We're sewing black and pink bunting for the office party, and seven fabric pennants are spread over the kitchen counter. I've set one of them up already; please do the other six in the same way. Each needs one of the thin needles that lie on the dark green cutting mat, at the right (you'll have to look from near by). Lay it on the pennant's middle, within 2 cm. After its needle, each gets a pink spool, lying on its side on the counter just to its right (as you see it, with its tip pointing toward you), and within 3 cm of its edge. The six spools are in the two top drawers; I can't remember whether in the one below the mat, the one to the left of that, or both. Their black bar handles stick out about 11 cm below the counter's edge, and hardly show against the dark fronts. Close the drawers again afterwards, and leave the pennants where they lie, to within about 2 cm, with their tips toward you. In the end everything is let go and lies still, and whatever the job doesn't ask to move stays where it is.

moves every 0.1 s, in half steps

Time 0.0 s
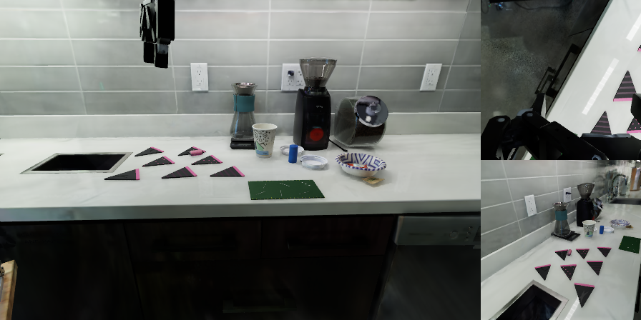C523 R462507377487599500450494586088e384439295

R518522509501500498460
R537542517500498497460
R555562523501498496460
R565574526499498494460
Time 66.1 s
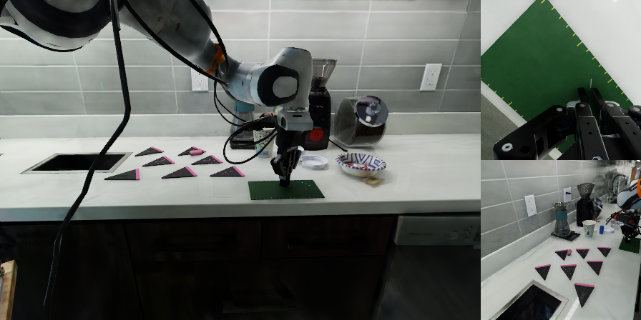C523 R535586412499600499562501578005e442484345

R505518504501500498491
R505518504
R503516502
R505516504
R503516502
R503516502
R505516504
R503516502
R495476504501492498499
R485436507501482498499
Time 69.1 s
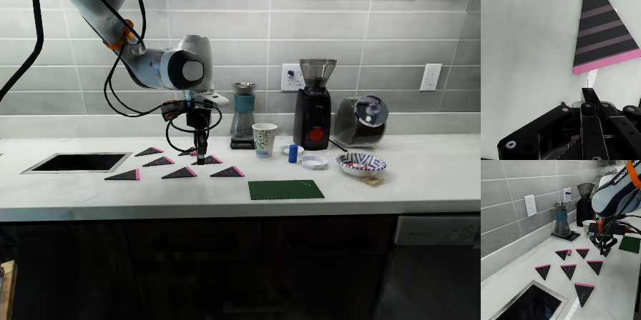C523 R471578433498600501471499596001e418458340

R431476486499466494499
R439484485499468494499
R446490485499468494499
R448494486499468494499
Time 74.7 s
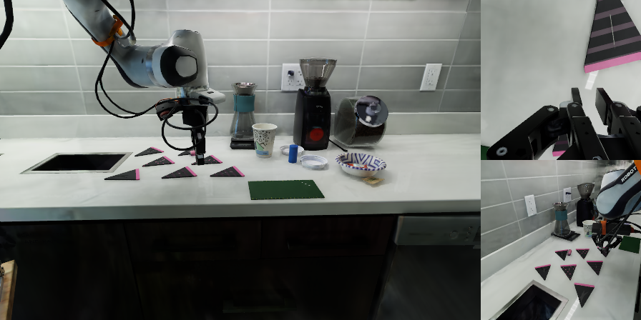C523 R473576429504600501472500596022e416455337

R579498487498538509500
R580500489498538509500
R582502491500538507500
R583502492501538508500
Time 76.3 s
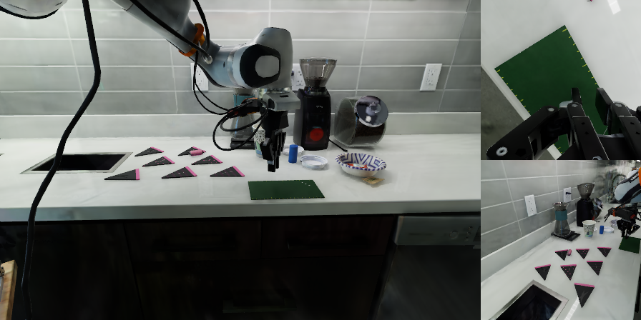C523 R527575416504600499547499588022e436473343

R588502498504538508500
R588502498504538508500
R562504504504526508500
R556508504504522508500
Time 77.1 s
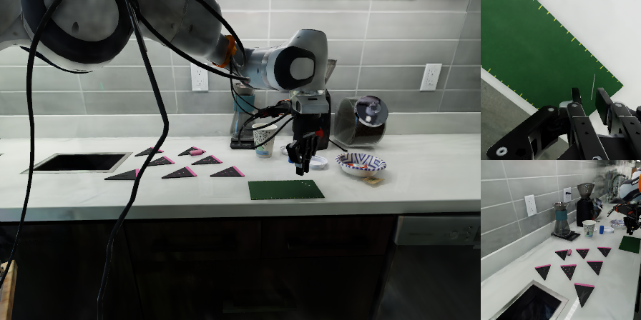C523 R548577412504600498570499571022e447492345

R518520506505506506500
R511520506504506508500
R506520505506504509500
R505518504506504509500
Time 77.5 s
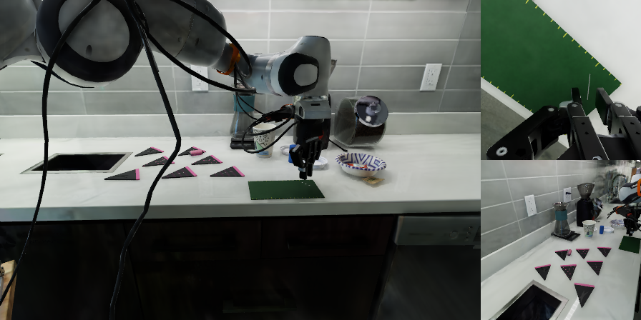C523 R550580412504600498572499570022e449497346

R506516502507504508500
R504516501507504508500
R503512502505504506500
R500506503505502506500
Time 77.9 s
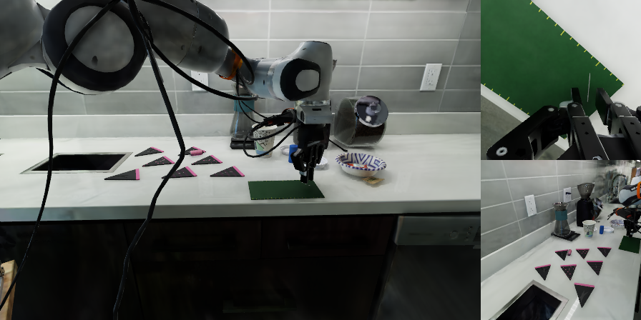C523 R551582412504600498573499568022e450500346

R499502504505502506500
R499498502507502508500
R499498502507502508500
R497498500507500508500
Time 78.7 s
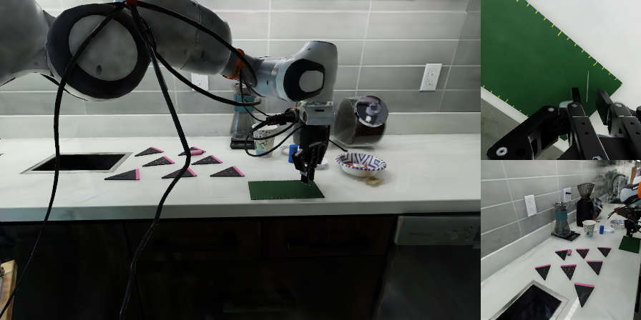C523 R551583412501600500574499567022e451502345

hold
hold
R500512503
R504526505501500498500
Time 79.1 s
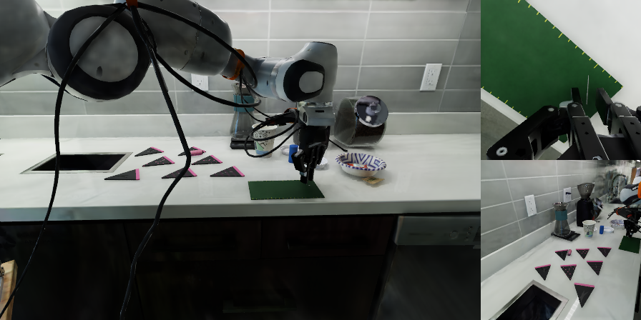C523 R551583413501600501573499568022e451502345

R505532504
R506532505
R508524506
R508518506
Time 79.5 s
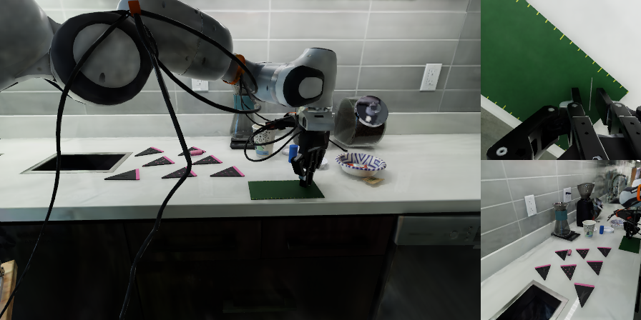C523 R551586413500600500573500568022e452504345

R506518505
R506518505
R506518505502500497478
R506518505502500497478
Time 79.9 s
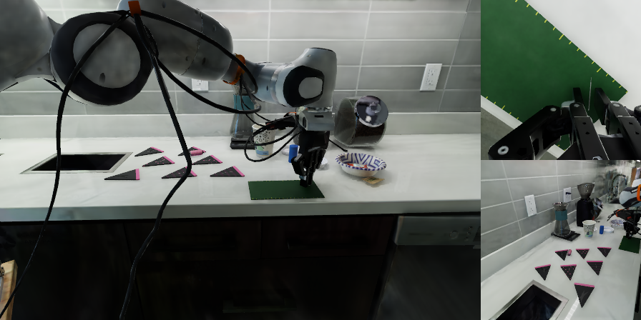C523 R551586413501600500573499568014e452504345

R506518505502500497481
R506518502502500497491
R503518500
R500518497
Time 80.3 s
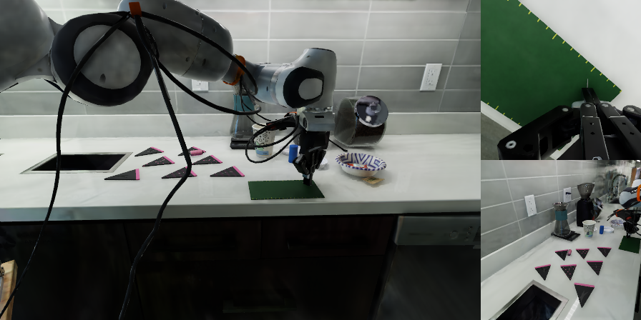C523 R552586414502600502573497568001e452504345

R495518496
R494518495
R494518495
R494518495
R494518495
R484476495499496502499
R472434497499490502499
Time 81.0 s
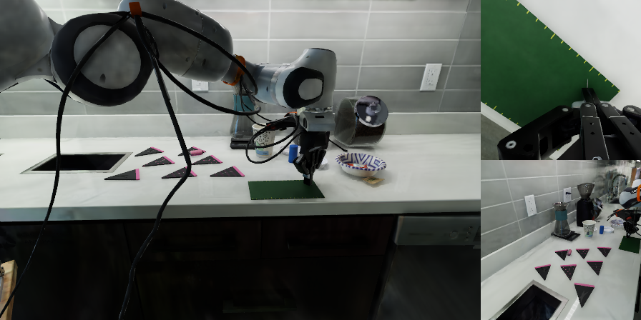C523 R552586414503600502573496569001e451503345

R444426498499484502499
R420420501496480502499
R396430496496478502499
R383446490493476502499
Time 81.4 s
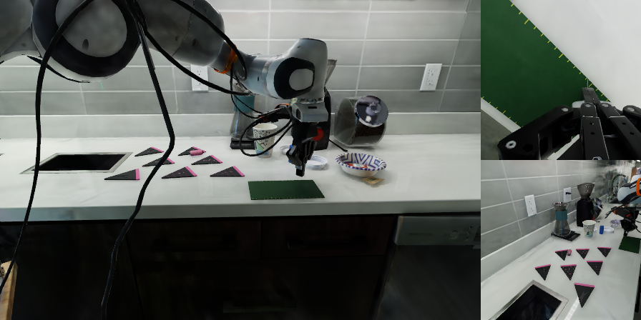C523 R545580418503600504566495575001e447493346

R376460483493476502499
R373466476493476502499
R376468473493476502499
R378466470494476501499
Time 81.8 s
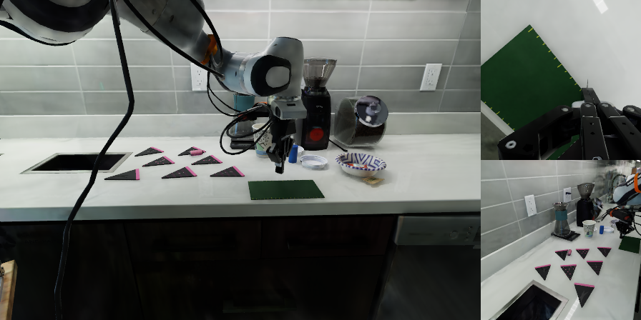C523 R531580421501600504556496583001e439481346

R380466471493476500499
R381464472494476498499
R383466473496476499499
R386466473496476499499
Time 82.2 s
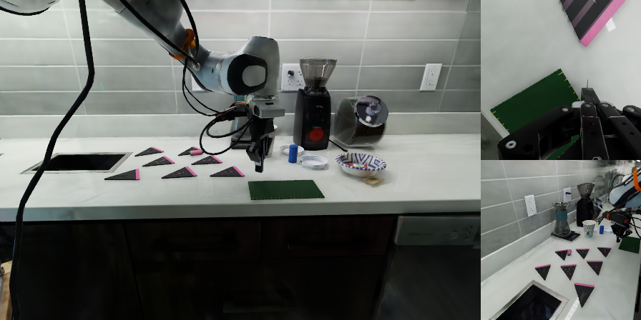C523 R516580422500600503546497589001e432471344

R389466472496476499499
R391466472497476498499
R392466475497476498499
R393468473495476496499
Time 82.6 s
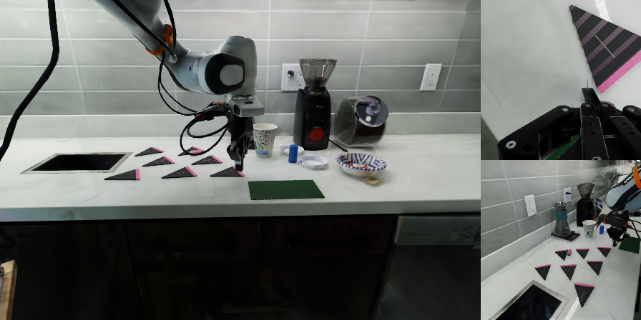C523 R501579423500600503535498594001e426464342

R393468473495476496499
R395468474497476498499
R396468476497476498499
R399468475498476496499
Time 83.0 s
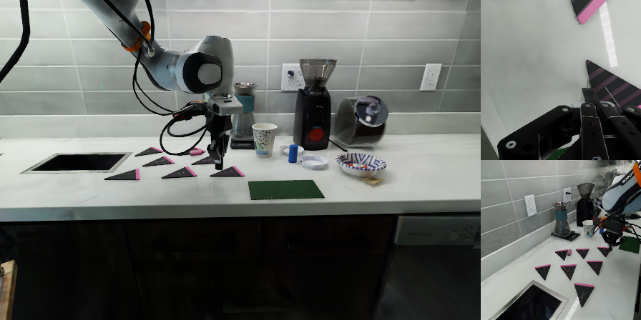C523 R486579425499600502524498597001e420459340

R402470475498476496499
R402470475498476496499
R402470475498476496499
R403470476496476495499
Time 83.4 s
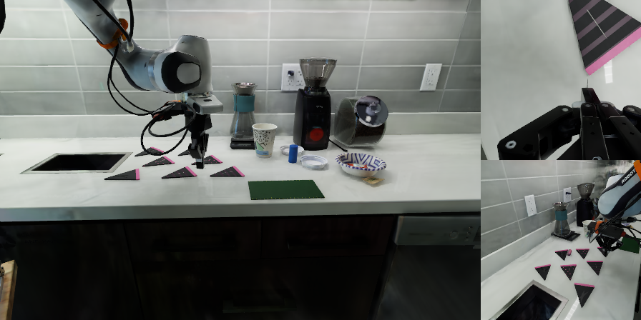C523 R471579426499600502512498599001e415455337

R405472477496476495499
R406472476498476496499
R408472477498476496499
R411472476498476496499
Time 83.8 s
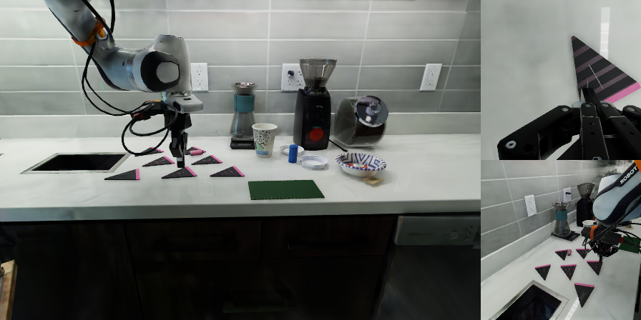C523 R457579428498600502500498600001e411452335

R411472476498476496499
R411474479498476496499
R411474479498476496499
R414474479499476494499
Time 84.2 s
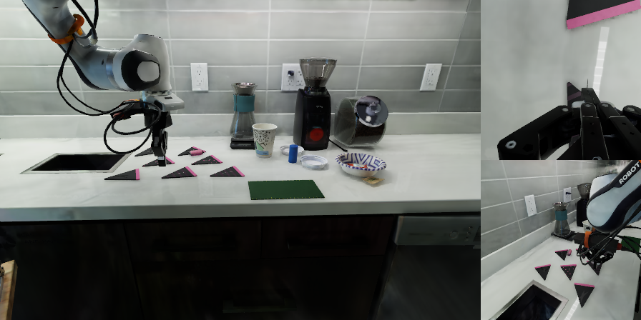C523 R444578429498600501490499599001e407450334

R415476480499476494499
R415476480498476493499
R415476480498476493499
R417476481499476494499
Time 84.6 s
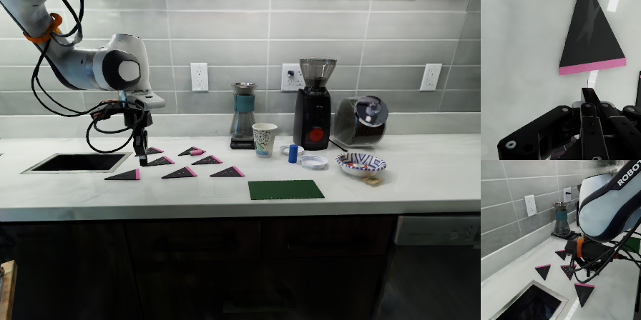C523 R427578430498600501476499597001e403449333

R447476478499482494499
R457484478499484494499
R464488478499486494499
R465492479499486494499
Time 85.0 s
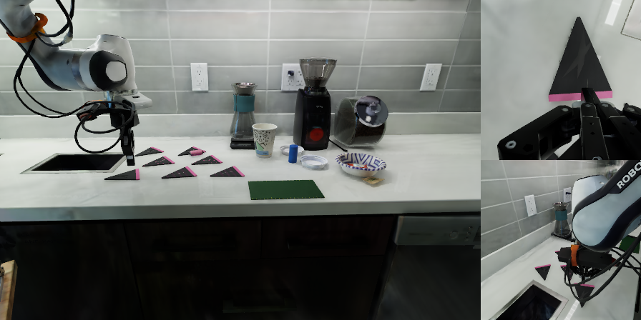C523 R418579431497600501468499595001e401448333

R475490479499488494499
R487498480499492494499
R498504479499494494499
R504508481499496494499
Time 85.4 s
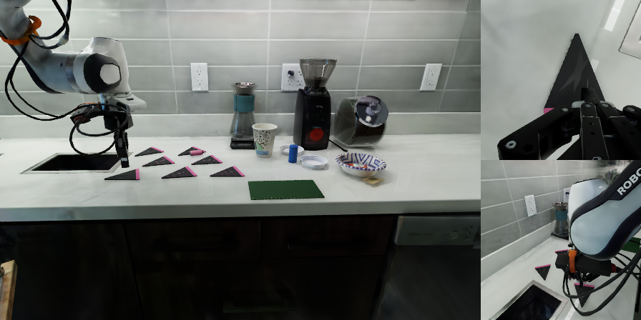C523 R415581430498600501465499594001e400448333

R505510484499496494499
R503510485499496494499
R503510485499496494499
R503510485498496496499
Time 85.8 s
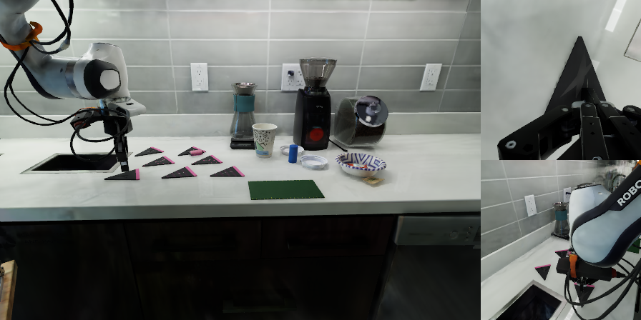C523 R414584430498600501464498593001e400449334

R505506486
R507500488
R506494489
R508490489
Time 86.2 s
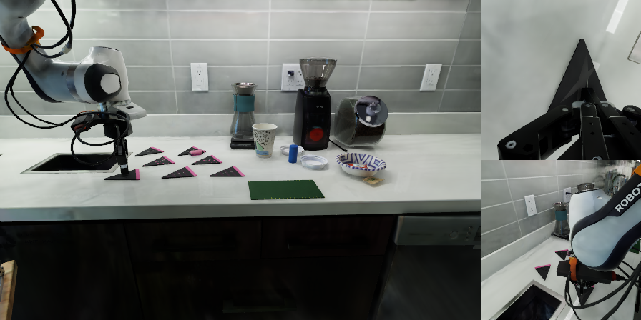C523 R414586430497600500464499593001e401450335

R508488489
R508488489
R508488489
R507488490
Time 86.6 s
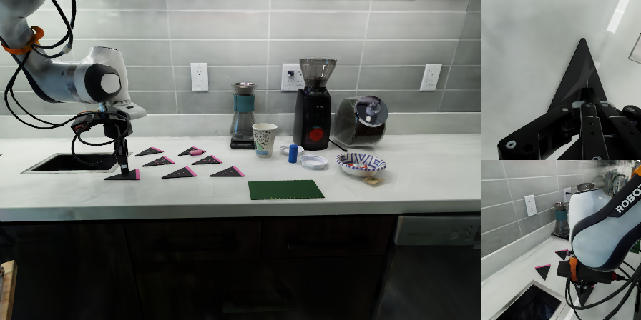C523 R414586430498600500462499593001e401450335

R506488489
R506490489
R503492490
R503494490
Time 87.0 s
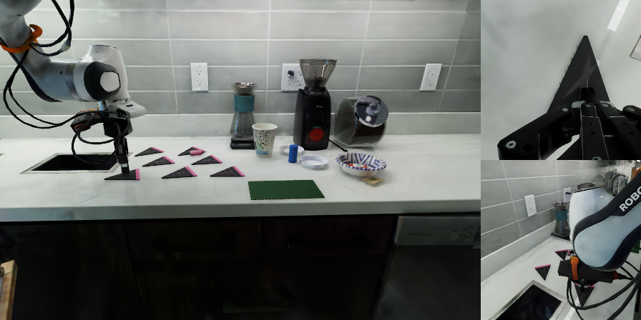C523 R415585429499600501462499592001e400449334

R500496493
R499498494
hold
hold
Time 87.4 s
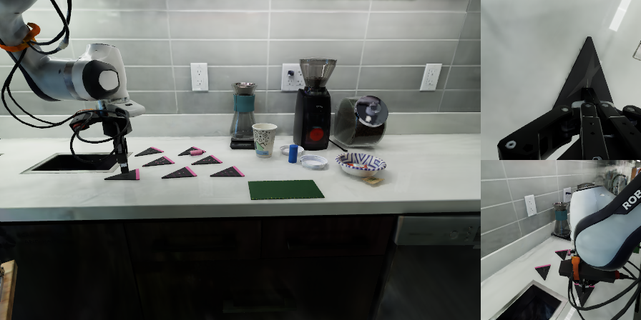C523 R415584428500600500462500592001e400449333

hold
hold
hold
R499508502
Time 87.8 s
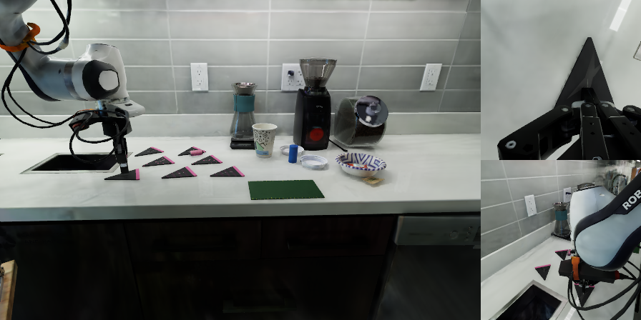C523 R415584428500600500463500593001e400449333

R497514500
R497514500500500500521
R498512503500500500521
R499510504501500498519
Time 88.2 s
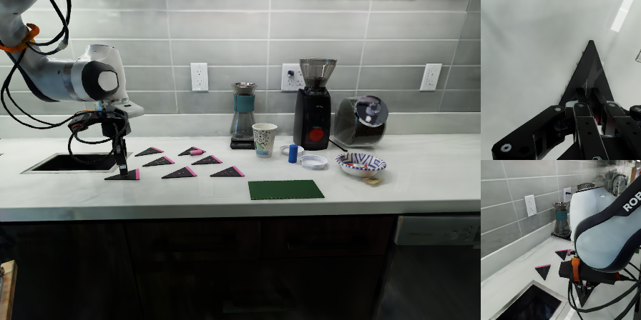C523 R414584427500600499463500593012e400449333

R500508507501500498510
R500508507
R500508507
R502508507
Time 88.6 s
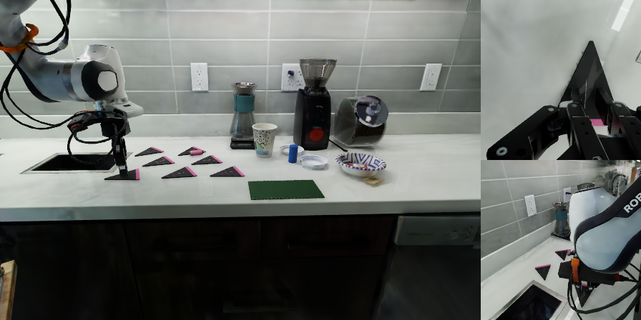C523 R414585427500600499463501593022e400449334

R502508507
R501508508
R500504507
R500502507
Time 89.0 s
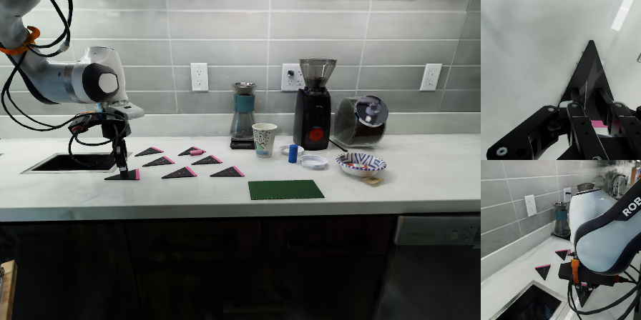C523 R414586428500600500463500593022e400449334

R501500506
R509462494506502502500
R519426481512504504500
R534420458518506506520
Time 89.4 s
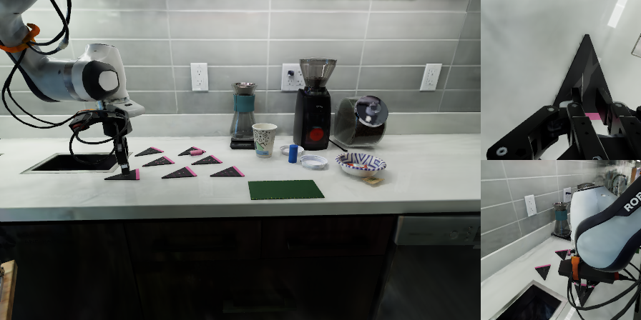C523 R416582429500600503465497594024e400448332

R544428430521506505520
R549454407522504507517
R552474396524504505508
R550486395524502505500
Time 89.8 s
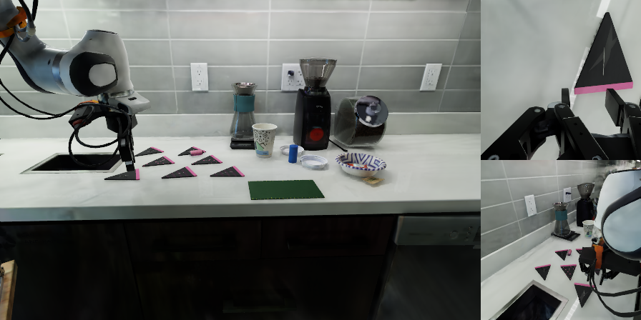C523 R424576420498599514470486594042e398443320

R550490395524502505500
R549490400524502505500
R551488401525504503500
R551488404525504503500
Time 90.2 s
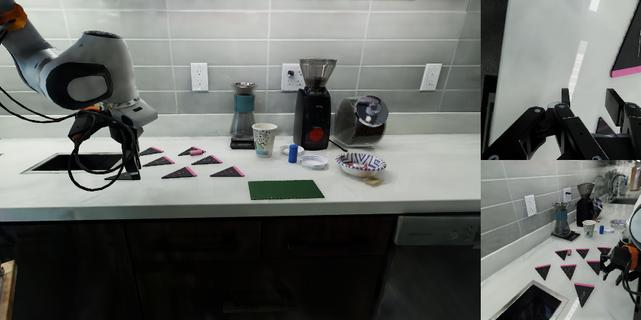C523 R433577408495597525474474593042e396441312

R551488404525502503500
R550488405526502502500
R547486410526502502500
R543488412526502502500
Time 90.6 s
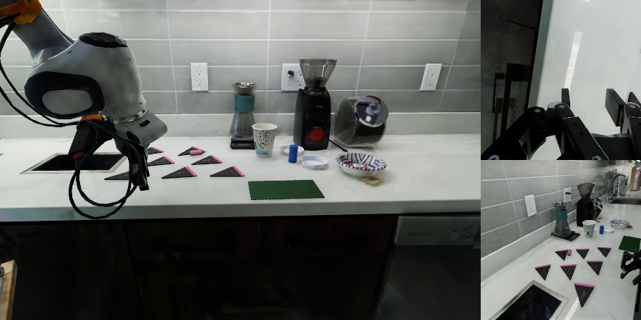C523 R443577395495593537479463591042e396440305

R540488415526502502500
R541488418526502502500
R541486421528502503500
R539490424529502504500
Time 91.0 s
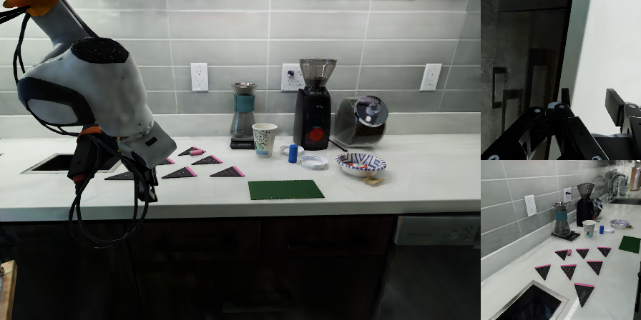C523 R452577383496589546483454587042e397439298

R537492430529500504500
R538504436531500505500
R540514442531502505500
R543532452530502503500
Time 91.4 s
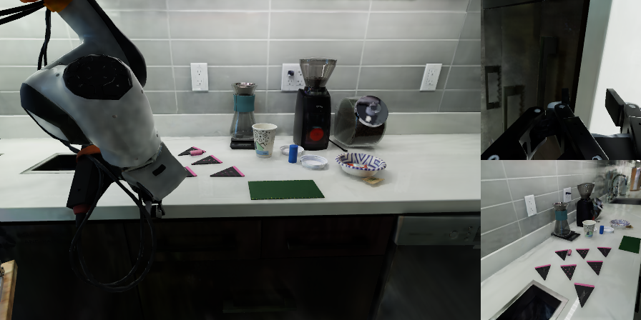C523 R459579372494582557488442581042e400440295

R549550461529504501500
R552566474527504500500
R557578483524504501500
R562586491523504499500
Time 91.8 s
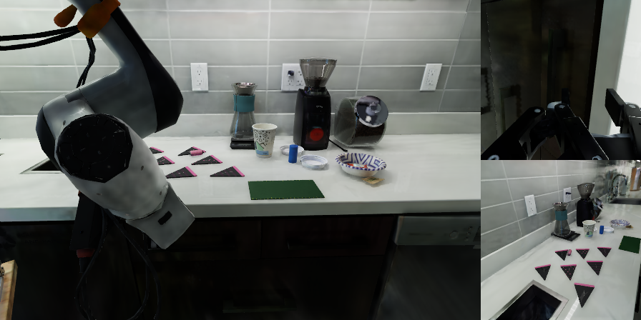C523 R463586367494574567493432573042e406441302

R564594495523504499500
R561598505524504498500
R557602514524504498500
R546594529521504498500
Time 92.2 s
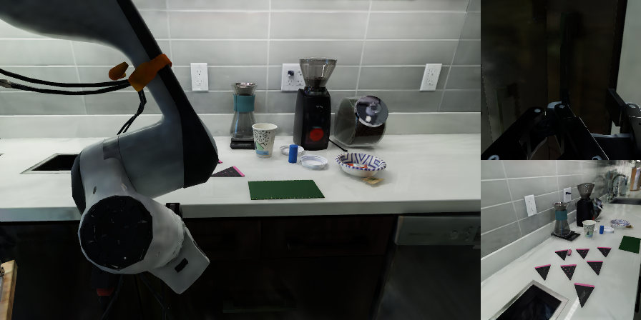C523 R469597366495565576497424565042e419449320

R535584541520504497500
R526568546517504497500
R519544539514502495500
R518530536512502494500
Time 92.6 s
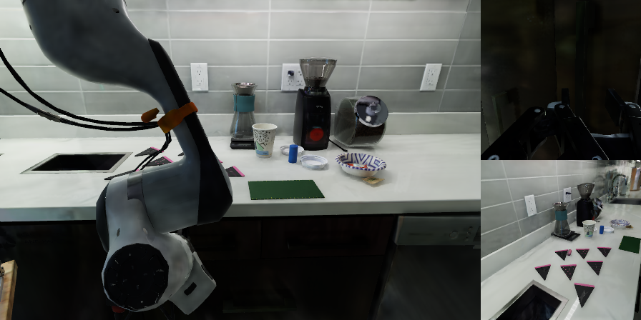C523 R471610371495560580500420560042e429460333

R518520533510502493500
R518514533509502492500
R516512529508502493500
R514510528508502493500
